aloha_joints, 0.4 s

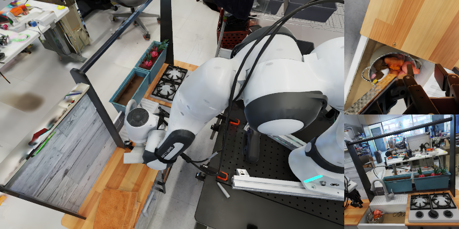R joints 23 59 -10 -99 6 164 75, 645 140 181, 15 -6 -99, 88 47 10, 37. Camera 364 426 1021, 22 -52 -83, -92 -39 0
[0.407, 1.026, -0.177, -1.729, 0.100, 2.870, 1.313, 0.41]

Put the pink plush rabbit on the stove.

[0.390, 1.010, -0.217, -1.784, 0.194, 2.919, 1.444, 0.41]
